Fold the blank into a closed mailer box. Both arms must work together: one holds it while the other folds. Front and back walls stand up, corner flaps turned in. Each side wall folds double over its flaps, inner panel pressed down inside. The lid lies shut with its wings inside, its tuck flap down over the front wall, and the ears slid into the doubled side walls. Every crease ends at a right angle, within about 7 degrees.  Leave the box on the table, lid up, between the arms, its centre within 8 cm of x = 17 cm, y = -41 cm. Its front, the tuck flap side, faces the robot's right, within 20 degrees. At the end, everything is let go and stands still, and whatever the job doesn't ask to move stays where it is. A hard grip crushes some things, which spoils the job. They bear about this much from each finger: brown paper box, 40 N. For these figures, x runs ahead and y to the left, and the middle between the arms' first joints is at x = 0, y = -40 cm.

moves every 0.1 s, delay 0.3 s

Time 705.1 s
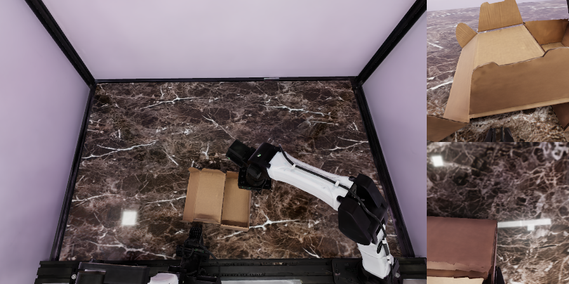C565 R529720309501600498599499486002 L486723278518530594598503480003

L512504507497504499500
L510501503498504499500
L508497499499504499500
L507494499500504498500
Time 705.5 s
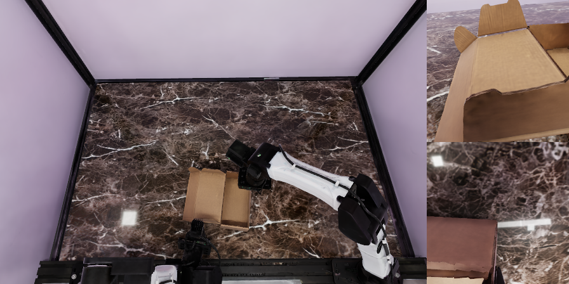C565 R529720309501600498599499486002 L487723283518529594598503481003

L505489499502504497500
L504484500503505496500
L505479500504505495500
L507474500505505493500
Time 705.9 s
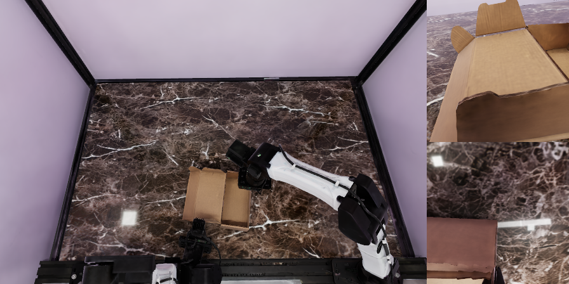C565 R529720309501600498599499486002 L487723283519528594598505479003

L510474500505504492500
L510477500504502493500
L510479500503501494500
L509480500502501494500
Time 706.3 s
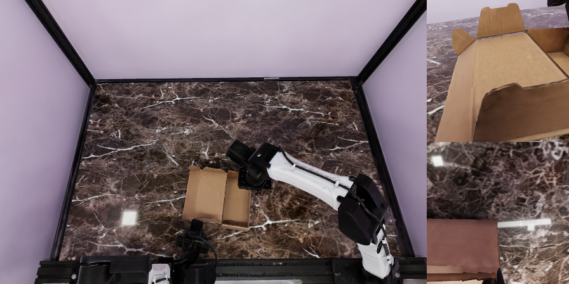C565 R529720309501600498599499486002 L486719283523525594597506475003

L509483500501501494500
L508486499501501494500
L508490499500501494500
L507491499500501494500
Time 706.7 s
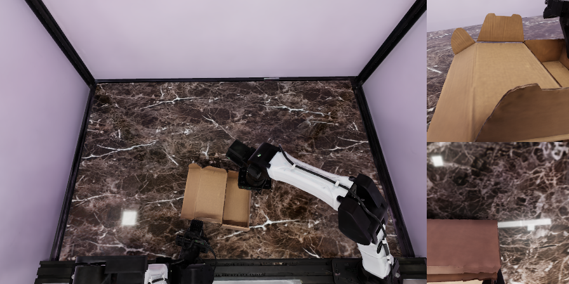C565 R529720309501600498599499486002 L487716284523522595597506475003

L507491499500501494500
L507491499500501494500
L507492499500501495500
L505494500500501496500
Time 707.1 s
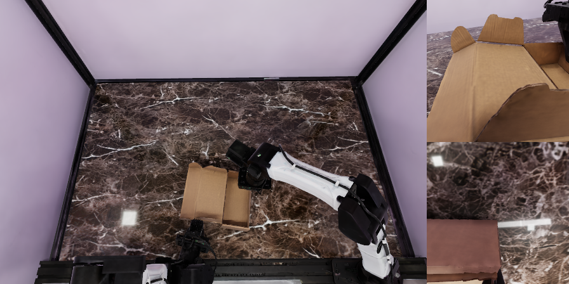C565 R529720309501600498599499486002 L487715284523521595597506475003

L504497500
L503499500
hold
L501502499
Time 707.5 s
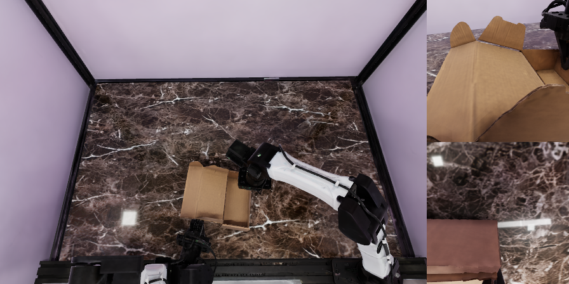C565 R529720309501600498599499486002 L488713284525520595597502475003

hold
hold
hold
hold
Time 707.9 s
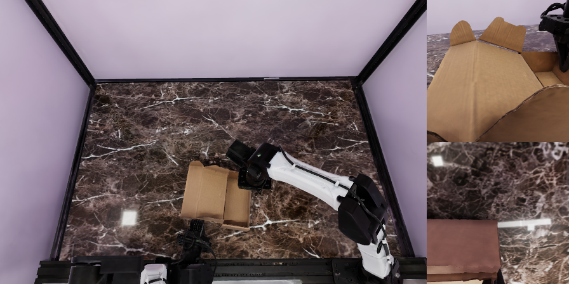C565 R529720309501600498599499486002 L489713284525519595597501474003

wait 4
L501497500
L501492500
L503487500499501501500
L504483501499502500500
L507482501499503500500
L508484501500504501500
L510485501500504503500
L512485501500504503500
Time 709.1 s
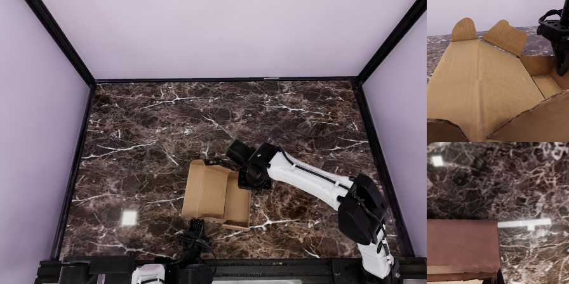C565 R529720309501600498599499486002 L489709283527520594596499473003

L511488501500503502500
L508492501
L504497501
L502498501
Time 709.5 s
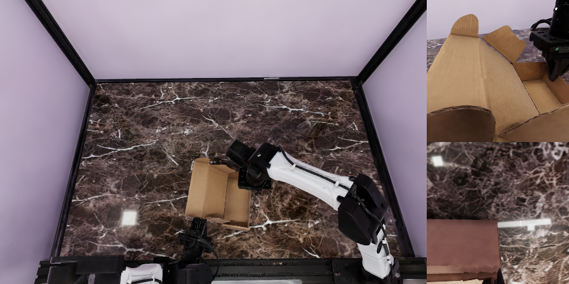C565 R529720309501600498599499486002 L492705283529520594595500470003

L502498501
L502498501
L502498501
L501498500
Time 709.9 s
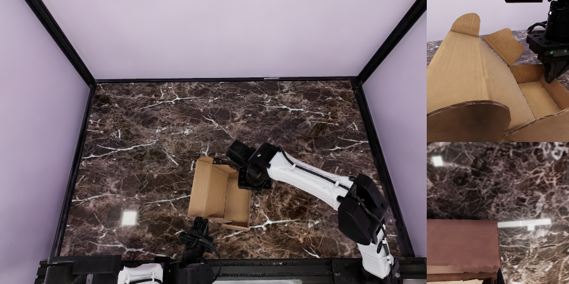C565 R529720309501600498599499486002 L492705284530520593595502469003

L501499500
hold
hold
hold
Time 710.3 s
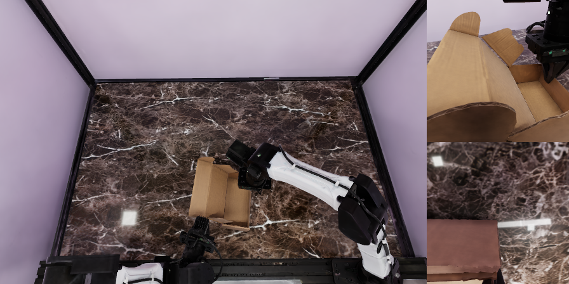C565 R529720309501600498599499486002 L493704284530520593595502469003

hold
L497502500
L495503501
L493505501
L491507501
L489509501
L487510501
L489510501
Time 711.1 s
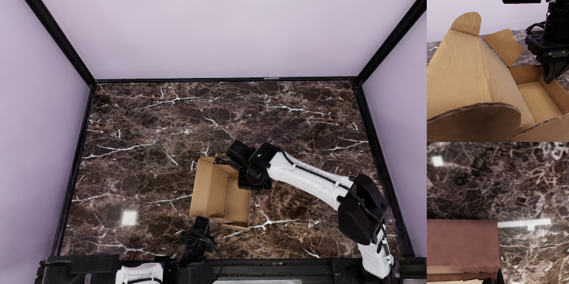C565 R529720309501600498599499486002 L493704284530520593595501469003

L491509500
L493508500
L493508500
L493509500
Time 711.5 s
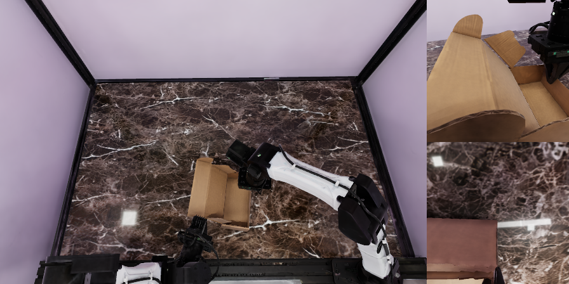C565 R529720309501600498599499486002 L491704284530520593595500469003

L493509500
L494508500
L497506500
L498505500
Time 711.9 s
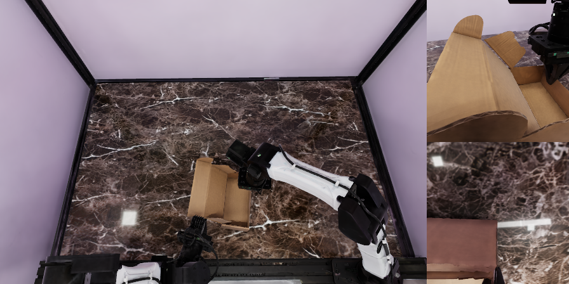C565 R529720309501600498599499486002 L491705284530520593595500469003

L499503500
L499502500
hold
hold
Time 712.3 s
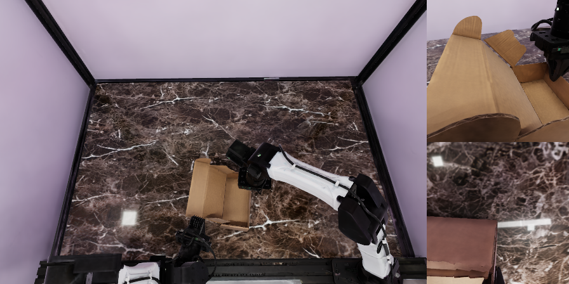C565 R529720309501600498599499486002 L490706284530520593595501469003

R500500500500500500524
R500500500500500500524
R500500500500500500517
hold
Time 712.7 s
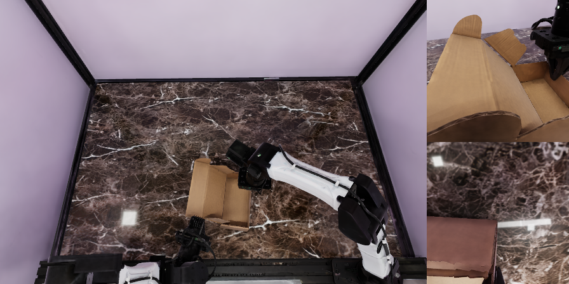C565 R529720309501600498599499486008 L490706284530520593595501469003

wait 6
R499497497
R499495495
R499492492
R499490490
R498489484
R497489478
R497488474
R497488473
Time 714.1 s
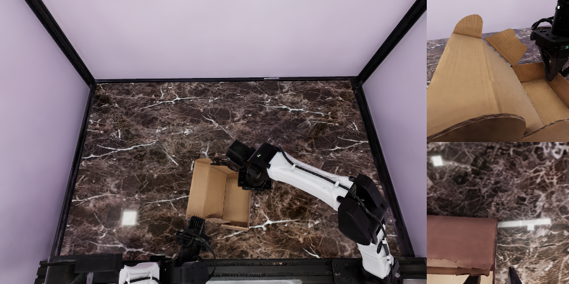C565 R529720308501600498599499487025 L490706284530520593595501469003

R497488474
R497489475501503501500
R496490476501503501500
R494491477501503502500
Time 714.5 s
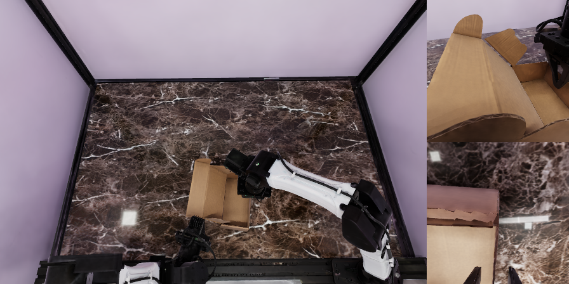C565 R529718300502600497599497489025 L490706284530520593595501469003

R495492484502503502500
R497493491502504502500
R497493497502504502500
R498493500502503502500
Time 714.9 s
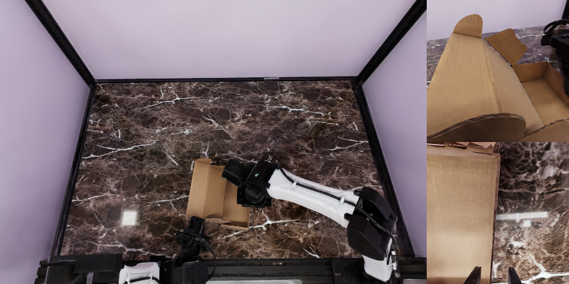C565 R528717293504600496599496489025 L490706284530520593595502469003

R498493500502503502500
R498493500502502502500
R498494499502502502500
R498496499
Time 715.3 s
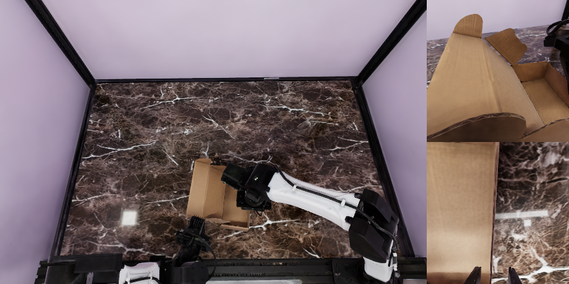C565 R528717292503600496599496488025 L490706284530520593595502469003

hold
hold
R501502501
R501502501
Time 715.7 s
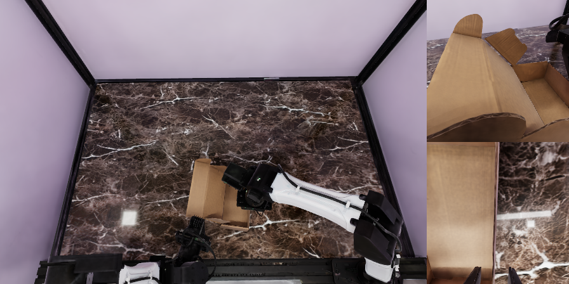C565 R527715292501600498599499486025 L490706284530520593595502469003

R501502501
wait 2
R500505500499500500495
R500508500499500500495
R500508500499500500482
R501507500499500500485
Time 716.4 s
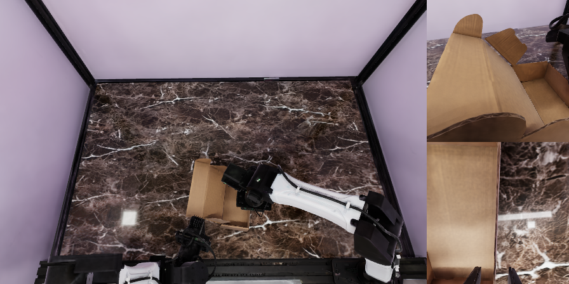C565 R527715292501600498599499485024 L490706284530520593595502469003

R500505500499500500491
R500504500
R500503500
R500503500
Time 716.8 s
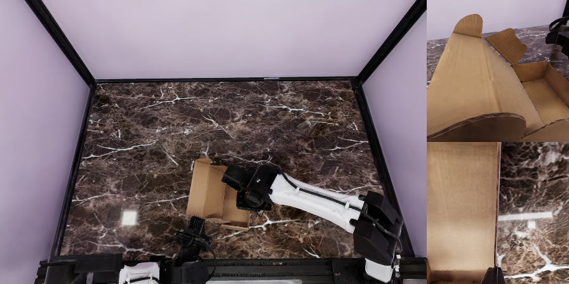C565 R527716292501600499599499485002 L490706284530520593595502469003

R500503500
R500503500
R500503500
R500503500
R500503499
R499503499
R499503499
R499503499
R499503499
R500503499
R500503500
R500502500
R500502500
R500502499
R500502500
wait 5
L506500498
L511500497500498500500
L513498497
L513493498
L509491498
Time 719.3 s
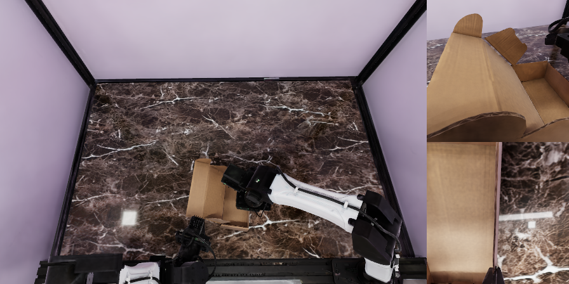C565 R527717292501600498599499486002 L490707284530521593595503469003

L507491497
L508489497
L510488497501500497500
L510487497501501496500
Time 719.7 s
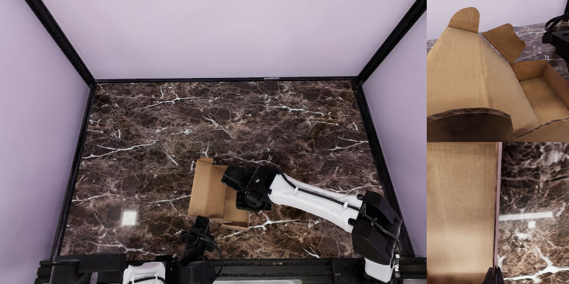C565 R527717292501600498599499486002 L493707285528522593595505470003

L511487497501501496500
L512486497501502496500
L515485497501502496500
L516485497501503496500
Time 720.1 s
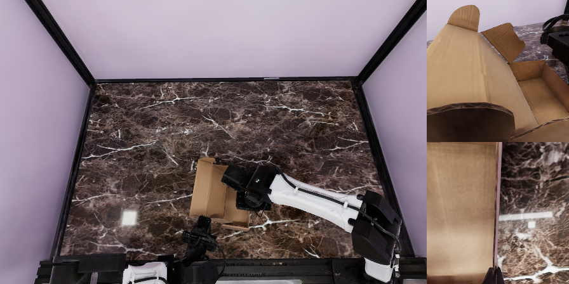C565 R527717292501600498599499486002 L494707284528522593595505470003

L517485497500503497500
L517487497500503497500
L517488496500504497500
L516490496500504498500
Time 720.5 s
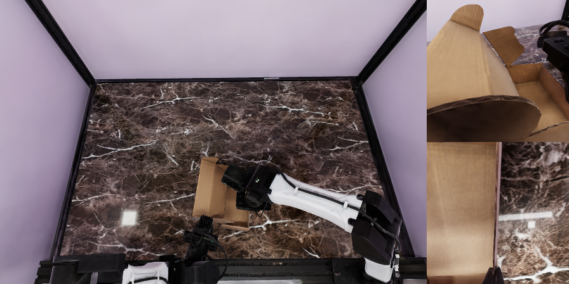C565 R527717292501600498599499486002 L496705285529521593595504470003

L516491496500504498500
L515492497500504498500
L513492497500503498500
L510494497500503499500
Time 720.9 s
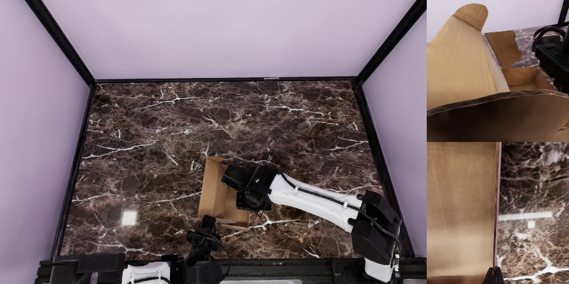C565 R527717292501600498599499486002 L498704284530521593595503469003

L509494497500503498500
L509494497500503498500
L509494497500503498500
L509494497500502498500
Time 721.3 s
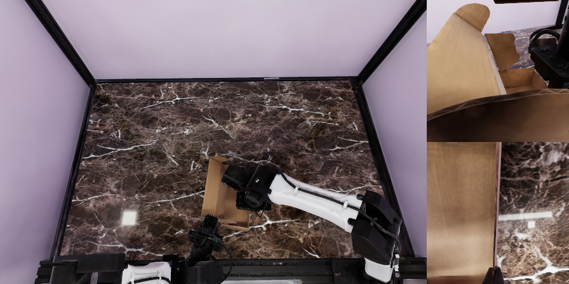C565 R527717292501600498599499486002 L499703284531521593595503468003

L507494498500502497500
L505496498
L502499498
hold
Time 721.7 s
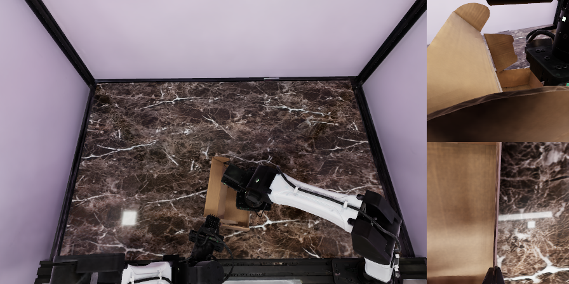C565 R527717292501600498599499486002 L501702284532521592594503467003

hold
hold
L498501500
L498502500
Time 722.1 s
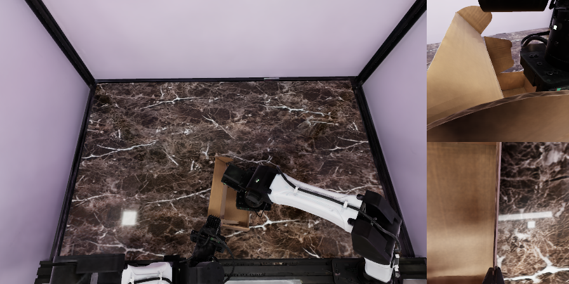C565 R527717292501600498599499486002 L502702284534520592594501466003

L498502500
L498502500
L498502500
L498502500
L496501500
L494502500
L492502500
L491501500
L491499500
L492496500
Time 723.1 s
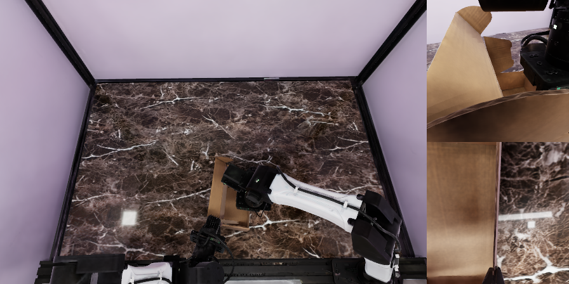C565 R527717292501600498599499486002 L501702284533520592594502465003

L494495500
L496493500
R500500500500500500524 L497491500501499497500
R500500499500500500524 L498491500501499497500
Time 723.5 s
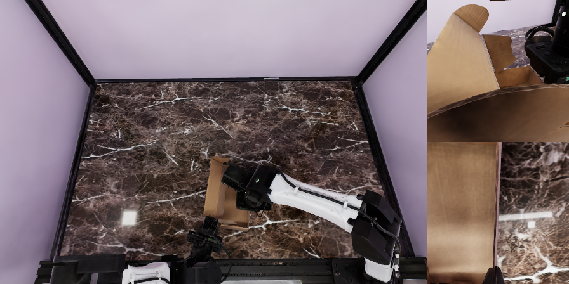C565 R527717292501600498599499486002 L499704284533521592594504465003

R500499500500500500517 L497491500502499497500
R498494501 L497492501502499497500
R498493502 L496492501503499497500
R498493502 L497493501503499498500
